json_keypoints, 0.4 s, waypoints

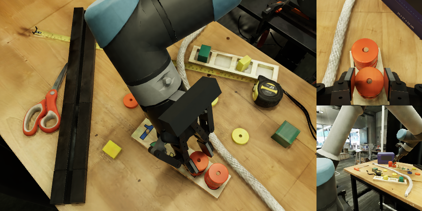R 641 93 76, -4 62 -79, 100 7 0, 33. Camera 780 149 538, -30 -35 -89, -75 67 -1
{"arm": {"points": [646.4, 19.3, 170.3, 614.8, 91.3, 76.0, 667.5, 94.9, 75.8]}}

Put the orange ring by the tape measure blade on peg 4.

{"arm": {"points": [646.6, 19.2, 164.7, 621.1, 91.7, 70.5, 661.1, 94.5, 70.3]}}
